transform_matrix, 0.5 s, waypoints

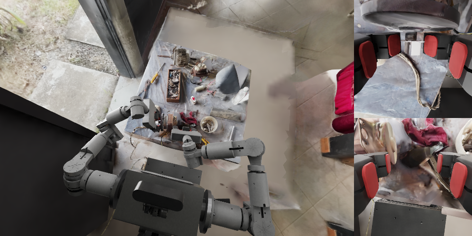R 421 -17 119, 39 10 -92, 11 -99 -6, 106. L 440 189 52, 2 -16 -99, -98 -20 1, 24. Camera 128 -36 1303, 30 7 -95, 23 -97 0
right matrix: 0.914 0.114 0.390 0.421 0.080 -0.992 0.101 -0.017 0.398 -0.062 -0.915 0.119; gripper: 0.106
left matrix: 0.201 -0.979 0.025 0.440 -0.966 -0.202 -0.162 0.189 0.163 0.009 -0.987 0.052; gripper: 0.024

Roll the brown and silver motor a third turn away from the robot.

right matrix: 0.912 0.153 0.380 0.401 0.112 -0.986 0.127 -0.018 0.393 -0.073 -0.916 0.118
left matrix: 0.200 -0.979 0.025 0.440 -0.965 -0.201 -0.169 0.185 0.170 0.010 -0.985 0.053; gripper: 0.015
